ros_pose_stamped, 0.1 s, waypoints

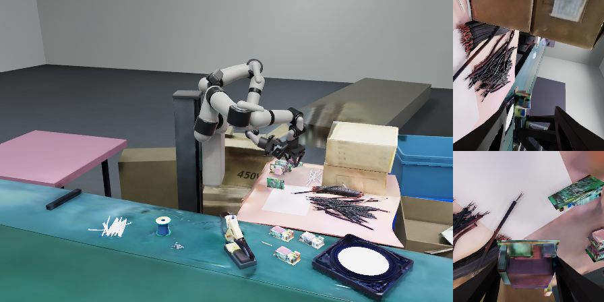R 412 -116 175, 7 25 -97, -69 71 13, 49. L 376 -3 184, 91 -34 -21, 25 6 97, 44. Base. Camera 320 -1876 863, -11 93 -34, 99 12 0
right_pose: {position: {x: 0.4116, y: -0.1161, z: 0.1750}, orientation: {x: -0.366, y: 0.921, z: 0.104, w: 0.078}}
right_gripper: {position: 0.0489}
left_pose: {position: {x: 0.3763, y: -0.0034, z: 0.1844}, orientation: {x: 0.606, y: 0.489, z: 0.319, w: 0.540}}
left_gripper: {position: 0.0436}
base: {forward: 0.0000, left: 0.0000, turn_left: 0.000}

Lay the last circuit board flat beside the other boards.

right_pose: {position: {x: 0.4137, y: -0.1565, z: 0.1686}, orientation: {x: -0.307, y: 0.943, z: 0.089, w: 0.095}}
right_gripper: {position: 0.0436}
left_pose: {position: {x: 0.3705, y: -0.0018, z: 0.1934}, orientation: {x: 0.601, y: 0.489, z: 0.321, w: 0.544}}
left_gripper: {position: 0.0439}
base: {forward: -0.0001, left: 0.0000, turn_left: -0.001}
